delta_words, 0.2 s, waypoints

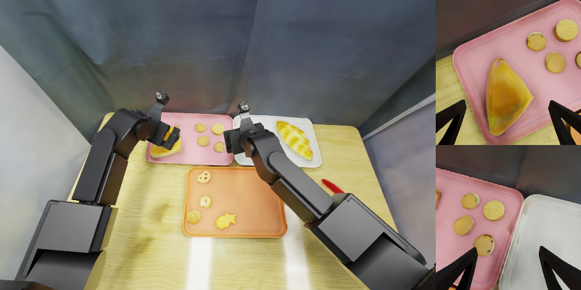R 72 524 344, -24 71 66, 95 4 31, 73. L -164 518 350, 21 86 47, 88 4 -47, 99. Base. Camera 615, 1 86 50, 100 -2 0

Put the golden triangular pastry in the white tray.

R right 55 near 14 tipnear 2 cw 8 tipright 1 open 10 L down 6 tipaway 0 B500500500
